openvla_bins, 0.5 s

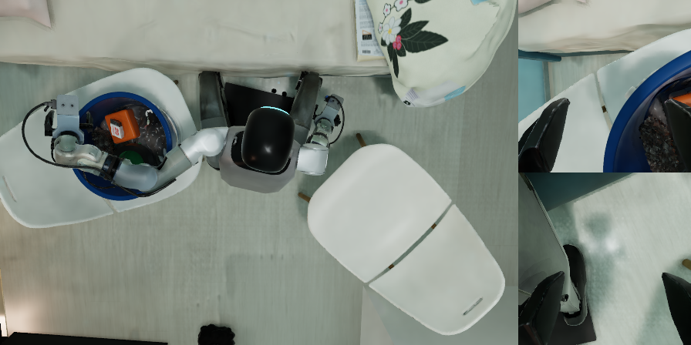R 259 -235 1621, 22 -53 82, 90 43 4, 78. L -502 -157 1127, -26 -67 70, 93 1 36, 78. Camera 1908, -1 18 -98

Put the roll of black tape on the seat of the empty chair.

128 128 128 128 128 128 255 168 201 176 59 169 110 255
